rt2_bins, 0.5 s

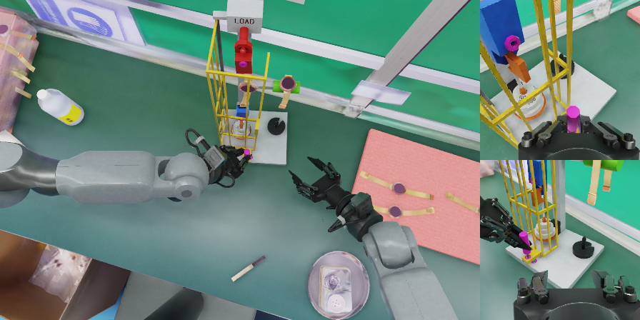R 530 -237 116, 50 65 -57, 79 -61 0, 64. L 536 -90 66, 54 -36 -77, -56 -83 0, 17. Camera 295 -137 997, 23 7 -97, 28 -96 0

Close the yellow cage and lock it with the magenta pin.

0 128 128 128 128 128 128 70 134 122 128 129 128 133 255
